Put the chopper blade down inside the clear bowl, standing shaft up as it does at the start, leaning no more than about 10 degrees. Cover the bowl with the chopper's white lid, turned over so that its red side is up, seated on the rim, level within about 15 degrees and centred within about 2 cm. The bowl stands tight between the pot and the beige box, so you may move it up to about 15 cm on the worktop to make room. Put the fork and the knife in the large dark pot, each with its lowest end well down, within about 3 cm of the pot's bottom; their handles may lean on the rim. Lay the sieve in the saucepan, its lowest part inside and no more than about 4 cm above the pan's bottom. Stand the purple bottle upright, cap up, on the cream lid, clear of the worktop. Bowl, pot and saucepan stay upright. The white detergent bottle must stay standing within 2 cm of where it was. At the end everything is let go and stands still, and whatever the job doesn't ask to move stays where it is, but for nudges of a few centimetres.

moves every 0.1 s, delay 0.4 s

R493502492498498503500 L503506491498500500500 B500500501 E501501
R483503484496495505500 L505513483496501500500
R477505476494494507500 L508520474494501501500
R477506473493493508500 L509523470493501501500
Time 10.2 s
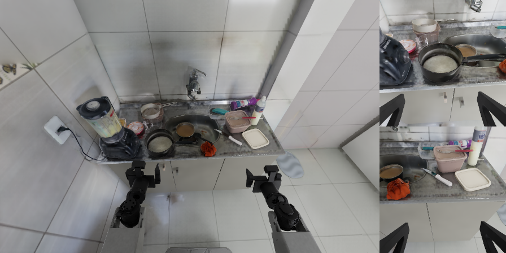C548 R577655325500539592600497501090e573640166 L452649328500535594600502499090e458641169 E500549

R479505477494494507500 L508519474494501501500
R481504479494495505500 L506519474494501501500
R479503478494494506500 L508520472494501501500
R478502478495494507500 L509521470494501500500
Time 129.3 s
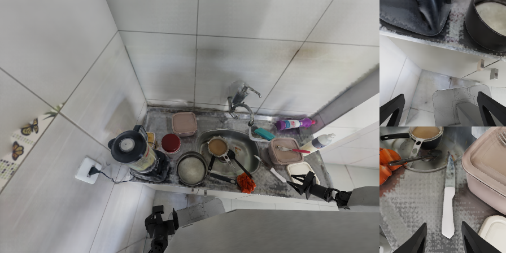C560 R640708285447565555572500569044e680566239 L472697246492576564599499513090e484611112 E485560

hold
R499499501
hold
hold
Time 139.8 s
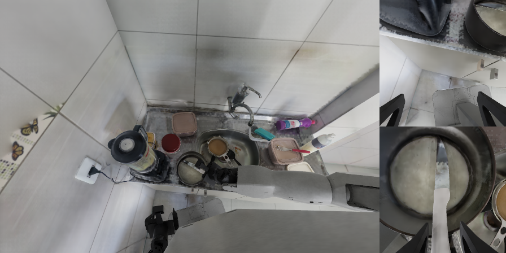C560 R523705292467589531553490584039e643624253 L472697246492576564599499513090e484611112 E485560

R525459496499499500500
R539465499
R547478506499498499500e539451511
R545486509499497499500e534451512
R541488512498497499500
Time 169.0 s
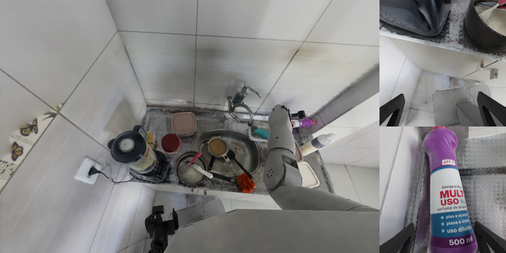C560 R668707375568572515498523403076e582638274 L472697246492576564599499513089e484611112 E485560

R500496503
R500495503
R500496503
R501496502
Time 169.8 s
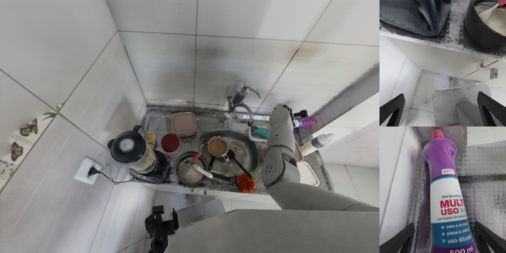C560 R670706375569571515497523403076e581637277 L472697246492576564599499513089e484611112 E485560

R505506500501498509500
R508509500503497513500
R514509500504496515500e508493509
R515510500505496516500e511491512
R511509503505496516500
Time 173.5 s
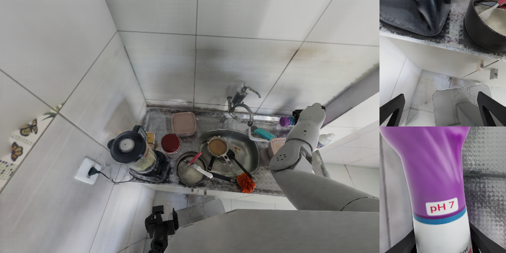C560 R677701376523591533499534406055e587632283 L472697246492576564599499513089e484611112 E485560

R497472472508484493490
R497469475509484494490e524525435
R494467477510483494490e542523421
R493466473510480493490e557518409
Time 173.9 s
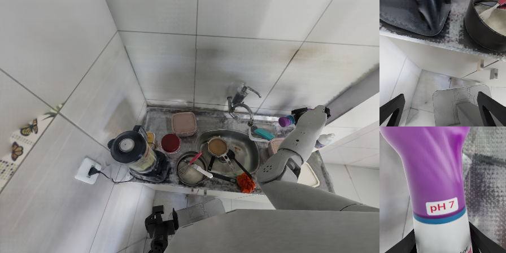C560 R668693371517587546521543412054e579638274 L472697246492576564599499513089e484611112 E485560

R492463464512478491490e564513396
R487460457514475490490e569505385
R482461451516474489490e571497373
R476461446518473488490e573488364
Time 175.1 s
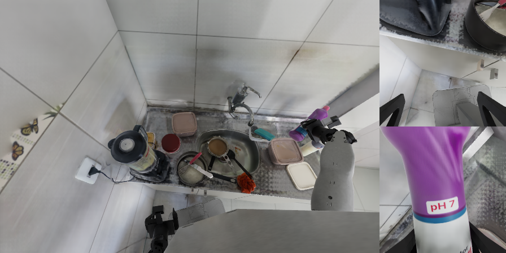C560 R664676349508569572562553442054e603648217 L472697246492576564599499513089e484611112 E485560

R466491425524489486490e494459393
R472493436520491488490e490466414
R473495436519493489490e479469422
R476496438519495489490e471472433
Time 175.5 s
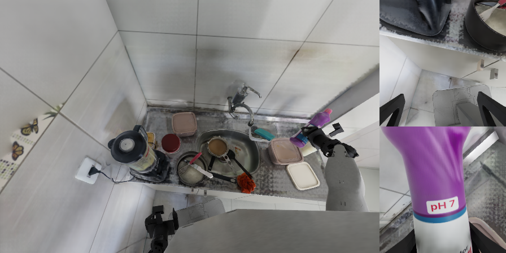C560 R660674339507559580570555454054e609643197 L472697246492576564599499513089e484611112 E485560

R483498442518497489490e467476445
R490502448515499490490e468481460
R496503465511501493490
R503498473513501491490
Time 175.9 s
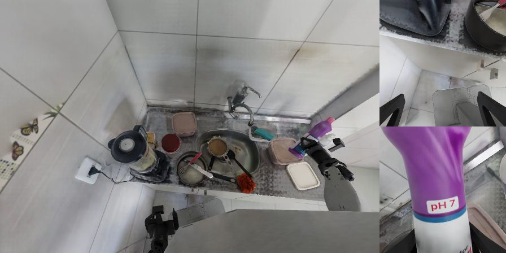C560 R653673323506542591579553470054e607635176 L472697246492576564599499513089e484611112 E485560

R507495473516500488490
R517499472516500486490
R526503473514501486490
R534502481512502485490
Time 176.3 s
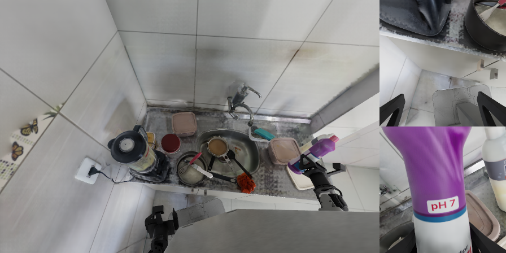C560 R649676304509523597586548481054e596629161 L472697246492576564599499513089e484611112 E485560

R536498490512503484490
R523494500509501489490
R522498501509500490490
R526503498511500487490
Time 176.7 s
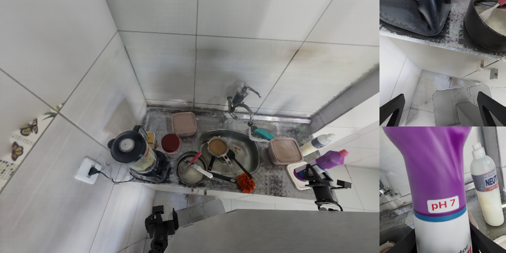C560 R658679292512500599594532489054e593630161 L472697246492576564599499513089e484611112 E485560

R526503499508502491490
R518509502505502495490
R508510504505500495490
R509515505504501496490
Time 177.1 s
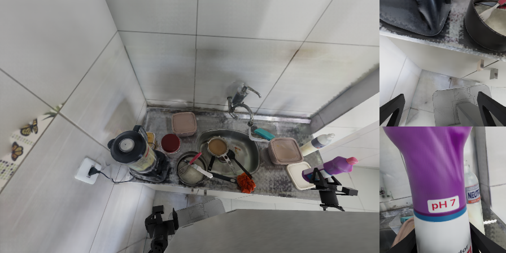C560 R666681290509485598598516493054e596633167 L472697246492576564599499513089e484611112 E485560

R507505505504501498490
R505501505503500498490
R504501504503500498490e495507514
R504503503e493508516
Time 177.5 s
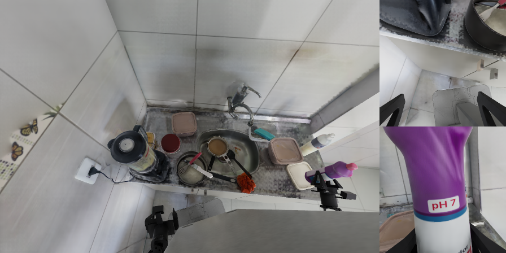C560 R671687289511482598599512491054e599637174 L472697246492576564599499513089e484611112 E485560

R502503504
R498503505
R501501503
R504500502
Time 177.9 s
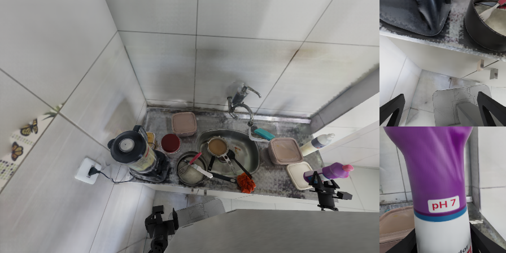C560 R673691289510480597599510491054e599639179 L472697246492576564599499513089e484611112 E485560

R504499503e495505513
R504496504e492505512
R502494505
R499495504
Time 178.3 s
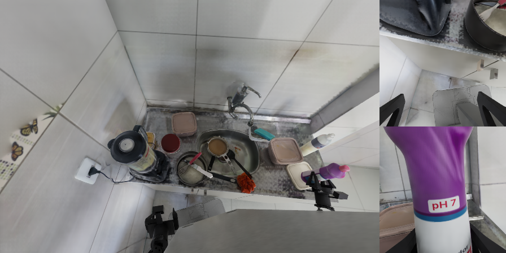C560 R672695290511480597599511491054e598641183 L472697246492576564599499513089e484611112 E485560

R500495502
R503494500
R503493501
R502494501
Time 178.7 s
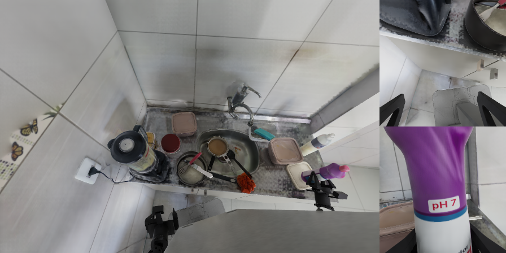C560 R673696290511479597599511491054e596643186 L472697246492576564599499513089e484611112 E485560

R501495501
R501496501
R501497500
R501498500
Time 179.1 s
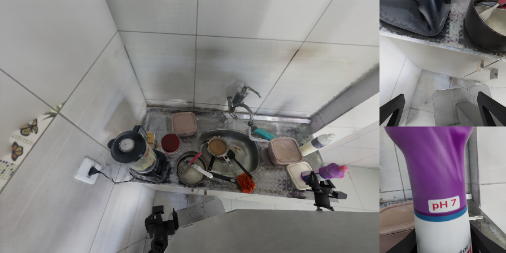C560 R673696290511479597599510491054e596643186 L472697246492576564599499513089e484611112 E485560

hold
hold
hold
R500502500
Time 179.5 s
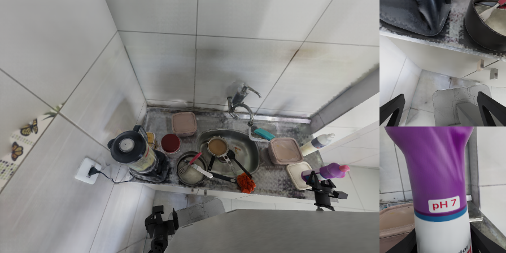C560 R673695291511478597599510491054e596643186 L472697246492576564599499513089e484611112 E485560

R500505500
R500505501
R499504502e494503510
R499505502e493504512
R498506502
R495508503
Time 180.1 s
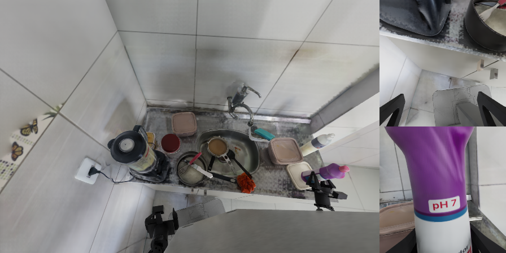C560 R673696290511478597599510491054e596643187 L472697246492576564599499513089e484611112 E485560

R497508501
R499506501
R499505501e495503510
R499505502e494504513
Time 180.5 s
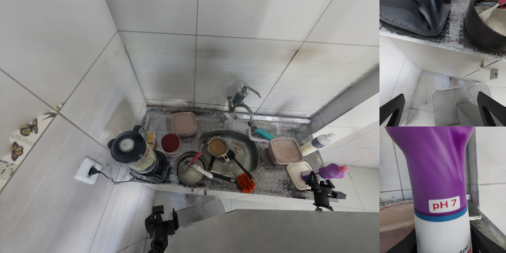C560 R673698291511478597599510491054e595644190 L472697246492576564599499513089e484611112 E485560

R498506503
R495508504
R495509502
R497509501
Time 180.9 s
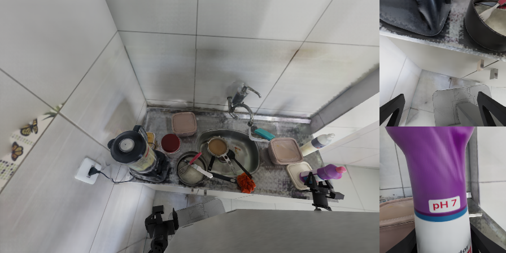C560 R674700290511478597599509491054e595645193 L472697246492576564599499513089e484611112 E485560

R497510501
R500500500500500500490
R500500500
R498503499
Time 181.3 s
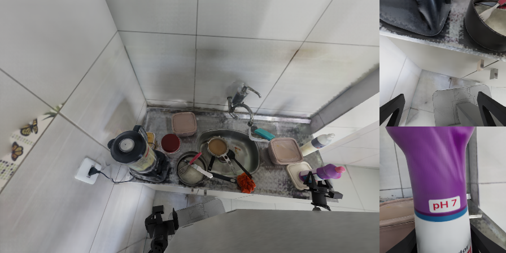C560 R673701291510476597599508491054e595646195 L472697246492576564599499513089e484611112 E485560

R498503499
R498503499
R498503499499500501538
R498503500499500501538
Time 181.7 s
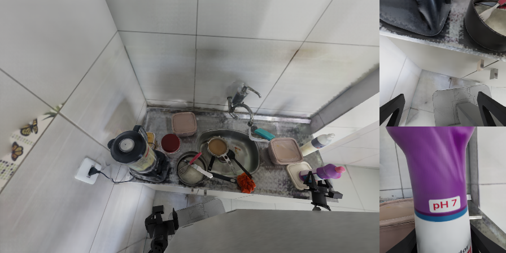C560 R674701292510475596599508492054e595646196 L472697246492576564599499513089e484611112 E485560

R499502500499500501532
R498502500500499500512
hold
hold
hold
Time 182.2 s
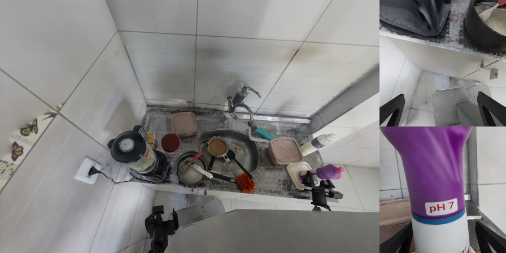C560 R674701292511475596599508491083e595646196 L472697246492576564599499513089e484611112 E485560

R499498490500498500500
R498497481500497500500
R498497476499497500500
R501498475499497500500
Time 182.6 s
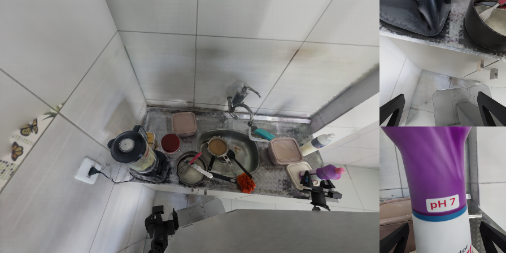C560 R674701292510476596599508491089e595646196 L472697246492576564599499513089e484611112 E485560

R498500480e495498496
R499500489e493501502
R496501494500499501500
R492501496500497501500
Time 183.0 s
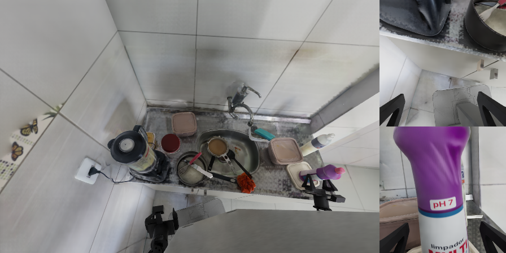C560 R673700286506475597600507496089e595645194 L472697246492576564599499513089e484611112 E485560

R497499493
R499499491500498500500
R499500490
R499499490e496500501
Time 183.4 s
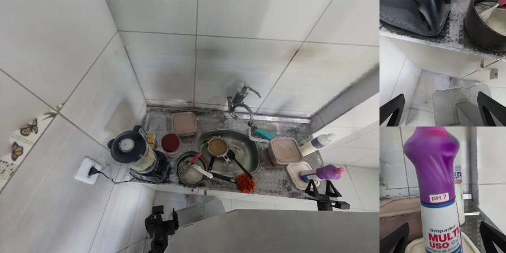C560 R673700281505475597600508497089e594645192 L472697246492576564599499513089e484611112 E485560

R500499493e494501503
R498501497
R495502502
R496501502
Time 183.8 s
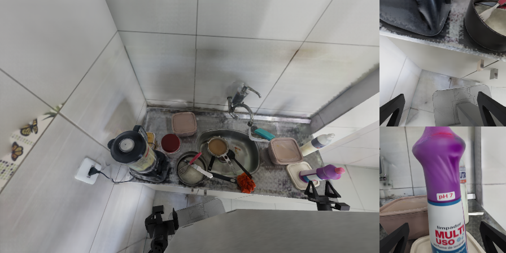C560 R672699279502475597600507500089e594645191 L472697246492576564599499513089e484611112 E485560

R498500500
hold
hold
hold
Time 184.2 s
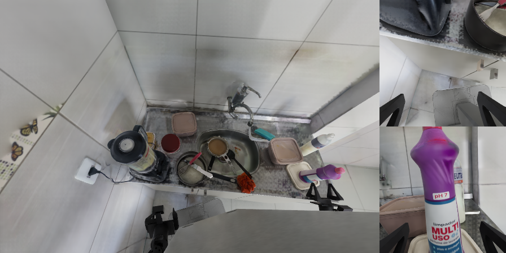C560 R673699277503475597600507499089e593645191 L472697246492576564599499513089e484611112 E485560

hold
hold
hold
hold
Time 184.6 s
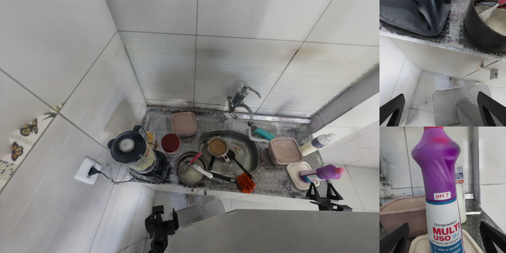C560 R673699277503475597600507499089e593645192 L472697246492576564599499513089e484611112 E485560

hold
hold
hold
hold
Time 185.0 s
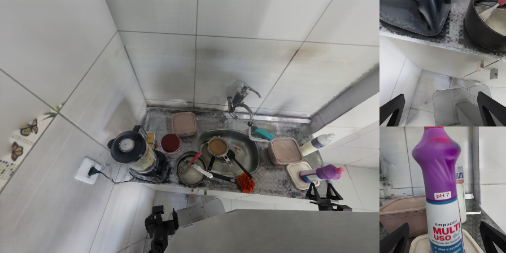C560 R673699277503475597600507499089e593645192 L472697246492576564599499513089e484611112 E485560

hold
hold
hold
hold
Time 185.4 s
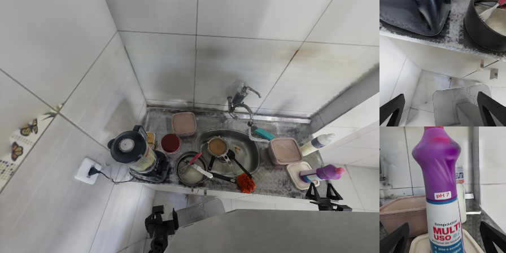C560 R673699277503475597600507499089e593645192 L472697246492576564599499513089e484611112 E485560

done
